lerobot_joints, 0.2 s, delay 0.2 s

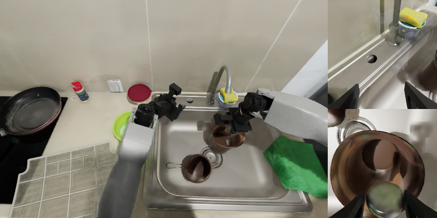R joints -57 -61 81 107 4 -39 63, 509 -242 82, 8 8 -99, 99 8 8, 48. L joints 4 4 -14 -105 -15 41 41, 595 -12 144, 61 -65 -46, -73 -68 0, 55. Torso joints -96. Base. Head 0 54. Camera 160 60 712, 58 -1 -81, 0 -100 1
{"right_j1.pos": -56.9, "right_j2.pos": -60.9, "right_j3.pos": 81.0, "right_j4.pos": 106.6, "right_j5.pos": 4.4, "right_j6.pos": -39.2, "right_j7.pos": 63.0, "right_grip.pos": 54, "left_j1.pos": 3.9, "left_j2.pos": 3.6, "left_j3.pos": -14.2, "left_j4.pos": -105.3, "left_j5.pos": -14.6, "left_j6.pos": 40.6, "left_j7.pos": 41.1, "left_grip.pos": 61, "t1.pos": -96.1, "forward.pos": 0.0, "left.pos": 0.0, "turn_left.pos": 0.0, "pan.pos": 0.0, "tilt.pos": 54.1}

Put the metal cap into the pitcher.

{"right_j1.pos": -53.7, "right_j2.pos": -58.8, "right_j3.pos": 82.5, "right_j4.pos": 103.1, "right_j5.pos": 4.4, "right_j6.pos": -37.6, "right_j7.pos": 59.2, "right_grip.pos": 47, "left_j1.pos": 3.9, "left_j2.pos": 3.6, "left_j3.pos": -14.2, "left_j4.pos": -105.3, "left_j5.pos": -14.6, "left_j6.pos": 40.6, "left_j7.pos": 41.1, "left_grip.pos": 62, "t1.pos": -96.1, "forward.pos": 0.0, "left.pos": 0.0, "turn_left.pos": 0.0, "pan.pos": 0.0, "tilt.pos": 54.0}
